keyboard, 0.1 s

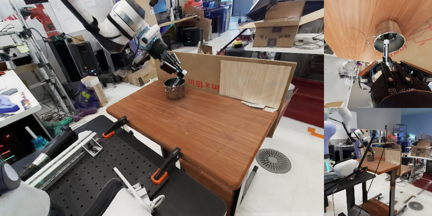R 43 252 624, 61 76 -22, 32 2 95, 15. Camera 359, -8 55 83, 99 14 0

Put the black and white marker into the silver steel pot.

> x15
